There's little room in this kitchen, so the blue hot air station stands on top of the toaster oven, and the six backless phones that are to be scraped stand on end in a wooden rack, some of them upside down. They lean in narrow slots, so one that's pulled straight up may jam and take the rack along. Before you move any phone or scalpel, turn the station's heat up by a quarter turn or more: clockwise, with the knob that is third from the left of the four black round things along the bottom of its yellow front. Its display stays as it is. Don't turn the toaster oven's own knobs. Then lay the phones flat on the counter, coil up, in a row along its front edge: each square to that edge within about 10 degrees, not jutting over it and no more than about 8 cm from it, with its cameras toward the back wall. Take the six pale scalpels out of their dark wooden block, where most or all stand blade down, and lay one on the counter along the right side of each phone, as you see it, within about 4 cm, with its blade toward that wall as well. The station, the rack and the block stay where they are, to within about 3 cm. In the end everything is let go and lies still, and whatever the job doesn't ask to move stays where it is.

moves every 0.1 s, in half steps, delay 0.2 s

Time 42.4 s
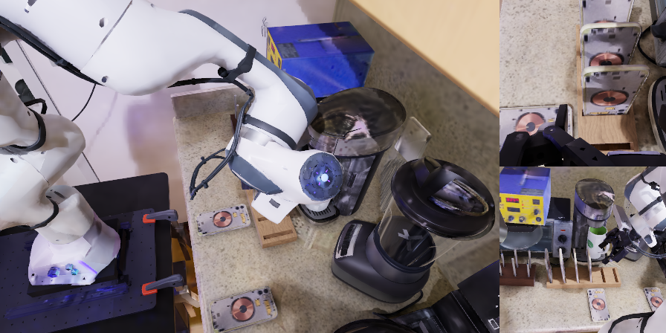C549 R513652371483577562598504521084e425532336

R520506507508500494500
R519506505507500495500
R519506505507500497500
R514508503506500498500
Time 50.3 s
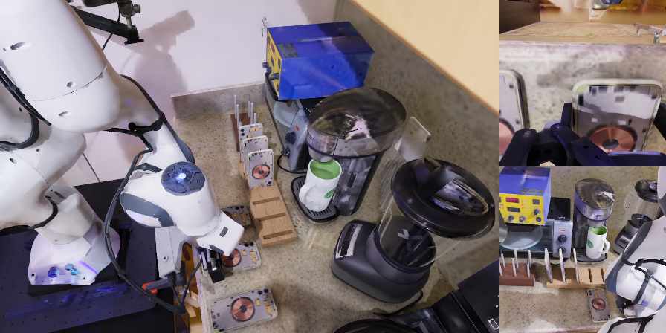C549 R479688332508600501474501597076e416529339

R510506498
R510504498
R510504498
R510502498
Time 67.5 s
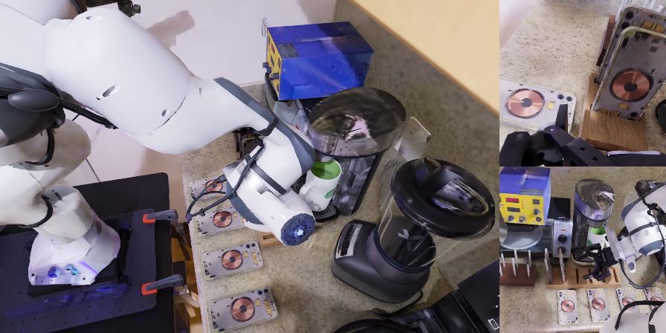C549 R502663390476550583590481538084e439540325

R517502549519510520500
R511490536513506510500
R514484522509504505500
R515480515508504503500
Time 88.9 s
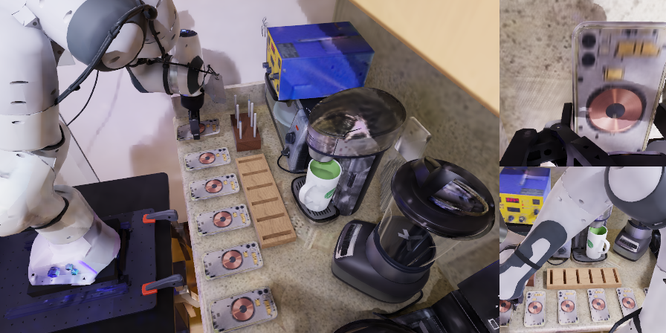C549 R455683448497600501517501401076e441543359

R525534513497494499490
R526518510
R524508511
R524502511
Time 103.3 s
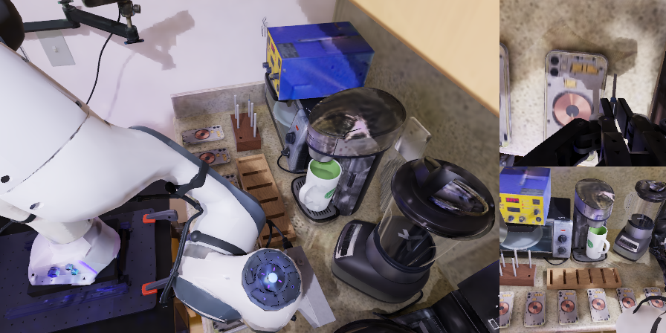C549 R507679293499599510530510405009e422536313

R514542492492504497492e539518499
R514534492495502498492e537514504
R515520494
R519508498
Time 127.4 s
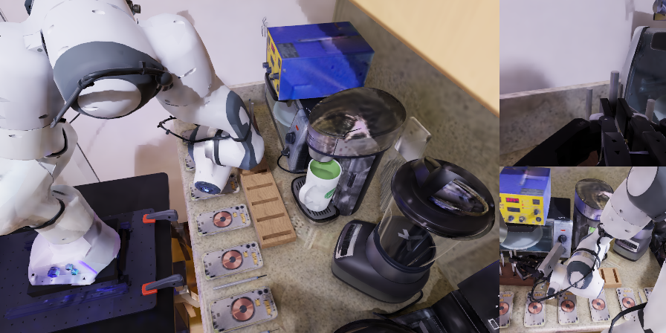C549 R493655452520499598598498480008e451548344

R477460427429490461492
R471476403422484455492
R466488386421478453492
R464500367421472453492
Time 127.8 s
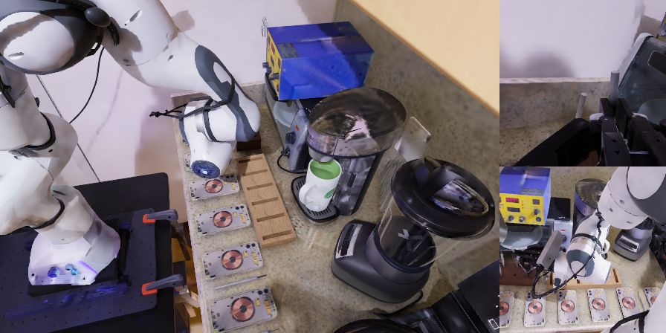C549 R493647448518519597596476486008e431535348

R465512354421468453492
R470522339424462454492
R475528326426458454492
R478536313429454457492
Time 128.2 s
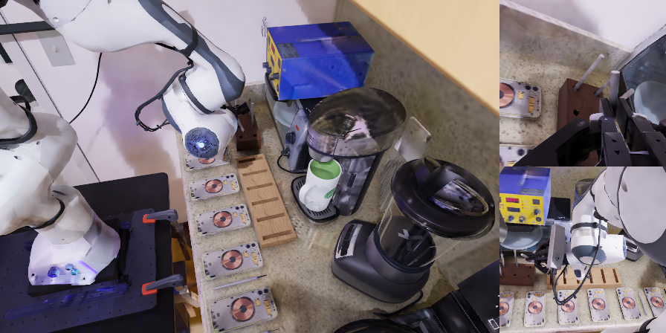C549 R488647432511549586586452516008e407528352

R478542307432450458492
R478548303432444458492
R479552300432440459492
R482556301434436463492
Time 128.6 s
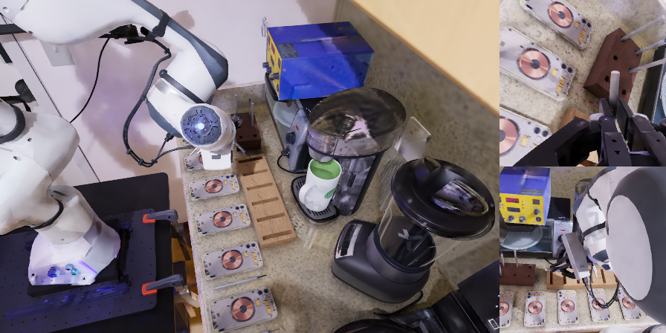C549 R485651412505571570569447550008e393527353

R482558303436432467492
R486562310437428470492
R487566318439424474492
R490572335440422478492
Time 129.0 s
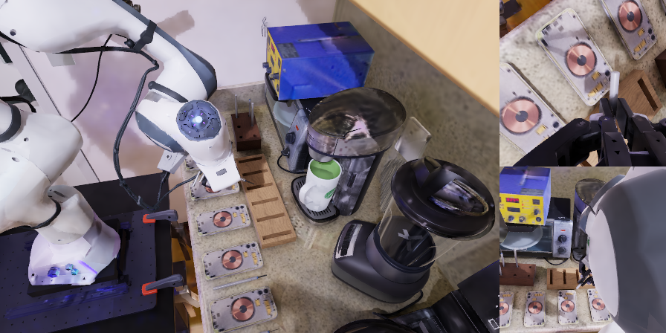C549 R481660381500591541532461586008e388528356

R491578349440420482492
R496594380451434488492
R501608406465448494492
R505598446481468497492
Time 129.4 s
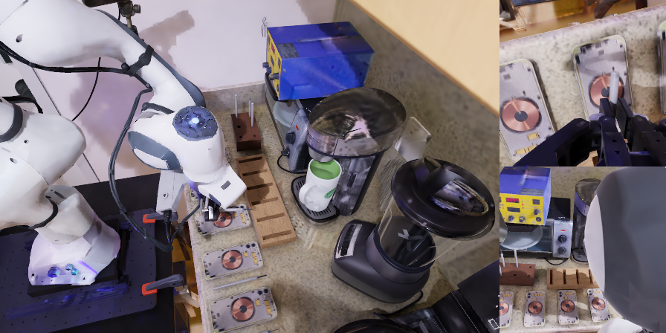C549 R478671357499599512493488599008e392528356

R511582480495482498492
R517560504503494497492
R520542511505498496492
R521524513504502494492
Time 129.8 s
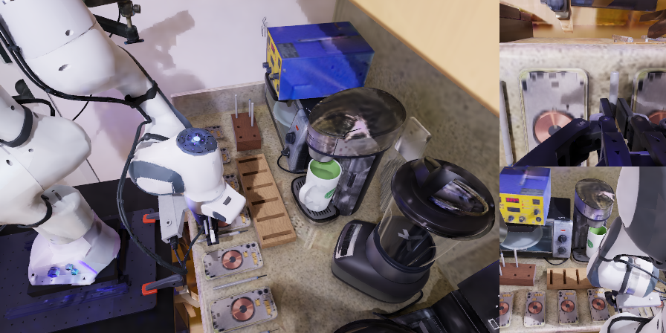C549 R475684346498600498475501597008e407527350

R523510512502502495492
R524502511501502493492
R524498509501502493492
R523496508501502493492
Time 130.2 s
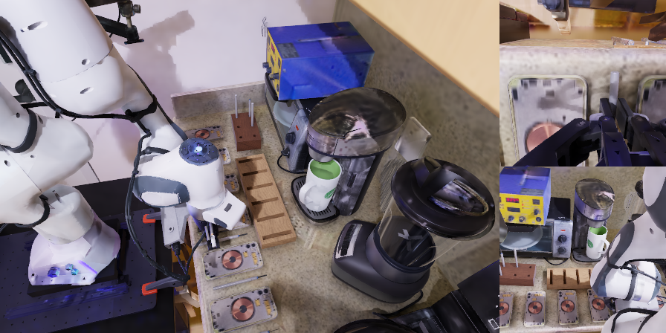C549 R475688347497600499475500597008e415528343

R520498507501502493492
R517498504
R510500502
R505500502
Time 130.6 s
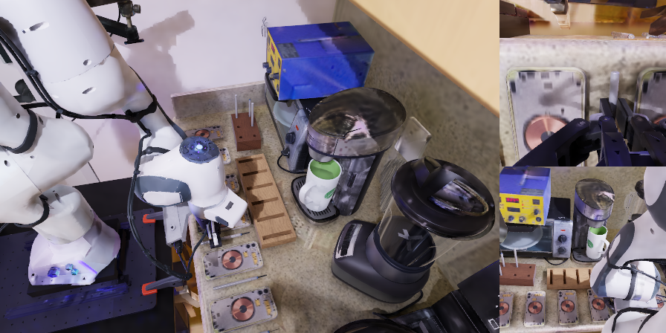C549 R477688347500600499475501597008e415529343

hold
hold
hold
hold
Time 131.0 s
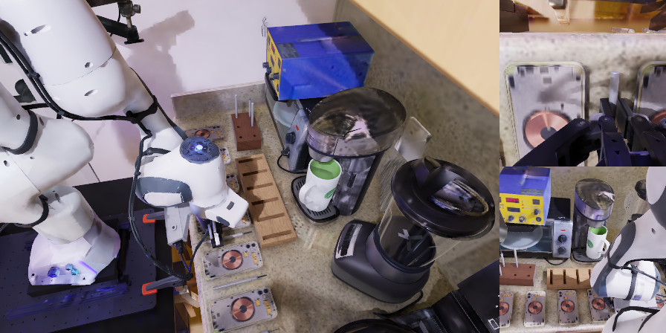C549 R478688348501600500476500597008e416529342

hold
R499500498500500500514
R499498498500500500509
R499498498500500500508
hold
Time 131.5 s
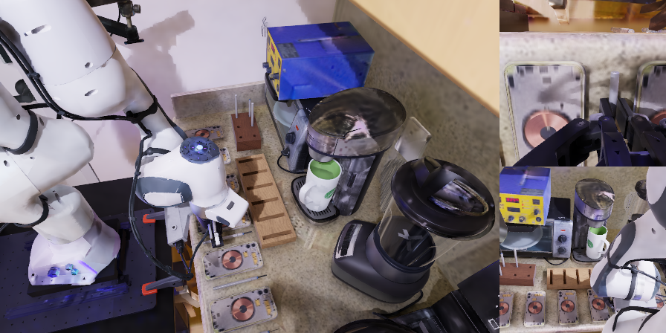C549 R478688348501600500476500597013e416529342

R499492498
R499486498
R499474498
R499464498496494502500
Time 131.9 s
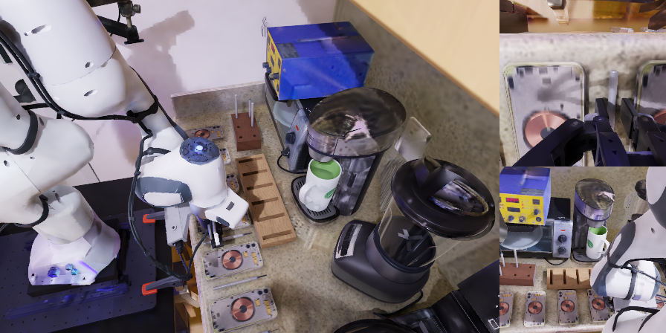C549 R478688348501600500477500597017e416529342

R496446506510510502500
R497430512523526503500
R500422530538542503500
R505418548550552505500
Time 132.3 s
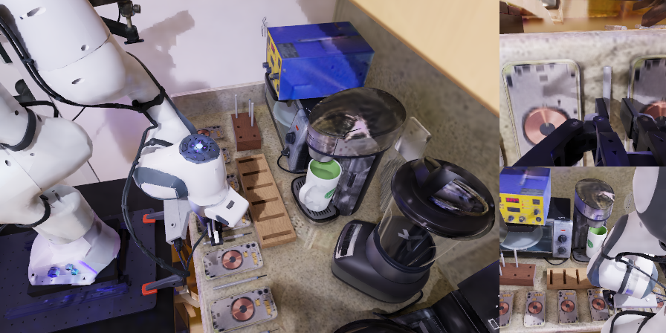C549 R478684349500600504482496598017e411528347

R508424573556558509500
R510432589561562511500
R514442607562562517500
R517448619564564522500
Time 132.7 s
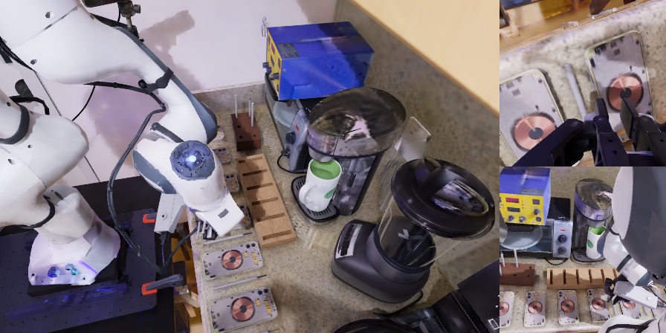C549 R479675356501596528512472595017e401527352

R520454633565564529500
R526458641566564532500
R531468652567560539500
R535474657568558542500
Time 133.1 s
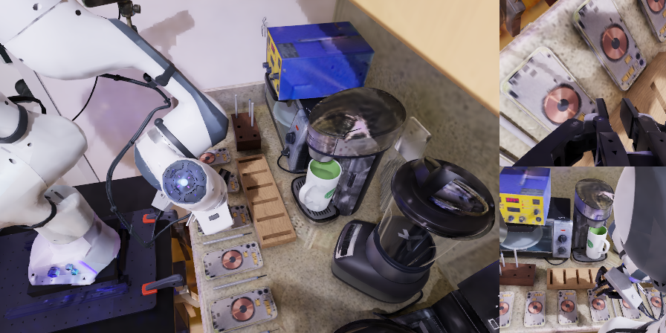C549 R481667372507583555545448573017e400527351

R540480664571554548500
R543486666572550552500
R548492667572544556500
R551496668574540560500
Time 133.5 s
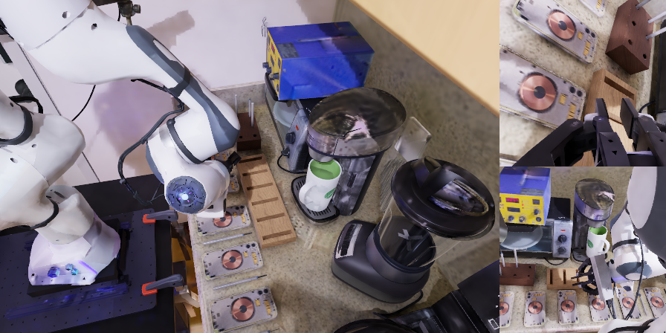C549 R485663392512565575570441540017e406527348

R553500664574536562500
R556504659577532563500
R553508643575524563500
R553512628575520563500
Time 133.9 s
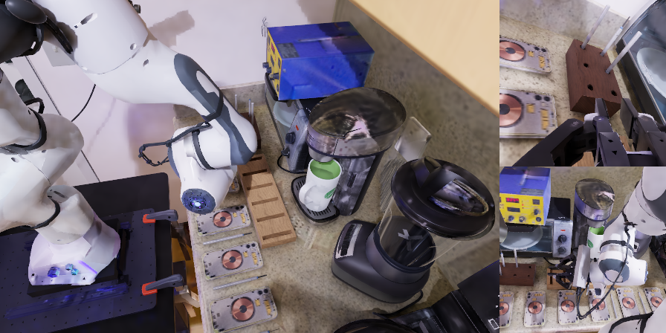C549 R491661415516540590589455504017e425531343

R548516606562514554500
R542516588551510541500
R532512560533506525500
R523504538520504515500
